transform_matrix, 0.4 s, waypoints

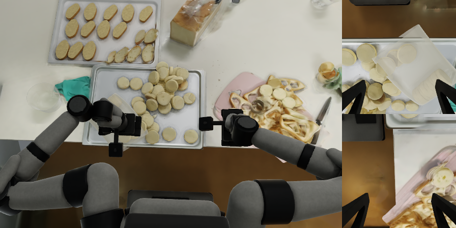R 311 -189 159, 3 0 -100, 100 -3 3, 77. L 311 173 158, 0 -3 -100, 2 100 -3, 89. Camera -2 17 1204, 34 -1 -94, 1 -100 1
right matrix: 0.028 0.999 0.027 0.311 1.000 -0.027 -0.004 -0.189 -0.004 0.027 -1.000 0.159; gripper: 0.077
left matrix: -1.000 0.020 0.003 0.311 0.020 0.999 -0.034 0.173 -0.003 -0.034 -0.999 0.158; gripper: 0.089

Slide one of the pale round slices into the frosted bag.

right matrix: -0.027 0.998 0.051 0.320 0.982 0.016 0.188 -0.053 0.187 0.055 -0.981 0.130; gripper: 0.062
left matrix: -1.000 0.024 -0.008 0.330 0.025 0.977 -0.213 0.278 0.003 -0.213 -0.977 0.186
